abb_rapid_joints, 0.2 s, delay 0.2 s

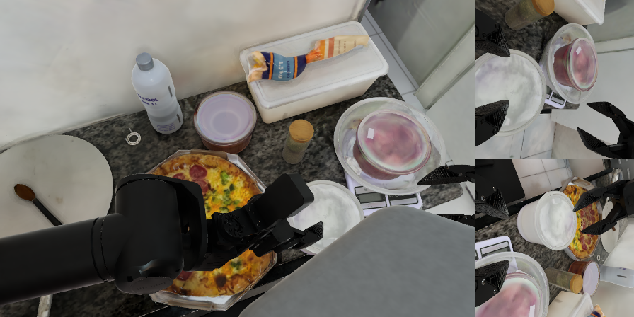R joints -95 -140 113 -134 -40 -1 60, 212 -330 155, 39 69 -61, 88 -47 3, 61. L joints -83 42 -93 -137 89 37 20, 269 -124 146, 12 -77 -63, -99 -15 -1, 60. Camera 151 62 754, 39 -14 -91, -33 -94 0
T_ROB_R: MoveAbsJ [-94.6,-139.8,113.4,-134.5,-40.2,-0.7,60.2], vmax, fine, tool0;
T_ROB_R: g_MoveTo 60.7;
T_ROB_L: MoveAbsJ [-82.8,41.6,-93.1,-137.2,88.9,37.2,20.4], vmax, fine, tool0;
T_ROB_L: g_MoveTo 60.2;

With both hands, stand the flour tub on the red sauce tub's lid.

T_ROB_R: MoveAbsJ [-92.5,-143.3,115.2,-138.7,-39.3,-2.0,58.6], vmax, fine, tool0;
T_ROB_R: g_MoveTo 61.4;
T_ROB_L: MoveAbsJ [-82.9,47.0,-93.6,-141.4,87.0,37.1,18.3], vmax, fine, tool0;
T_ROB_L: g_MoveTo 60.9;
